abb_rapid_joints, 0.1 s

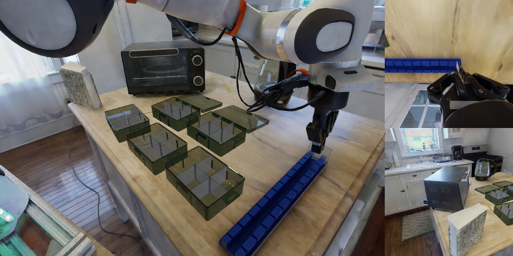R joints -55 61 13 -53 -20 116 67, 517 -616 54, -5 -13 -99, 96 -29 -1, 13. Camera 9 -560 384, 71 45 -54, 52 -85 -4
MoveAbsJ [-54.8,61.2,12.8,-53.4,-19.6,115.7,67.3], vmax, fine, tool0;
g_MoveTo 13.4;

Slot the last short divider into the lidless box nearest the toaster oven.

MoveAbsJ [-54.1,61.7,12.0,-52.8,-20.5,116.6,68.4], vmax, fine, tool0;
g_MoveTo 13.7;
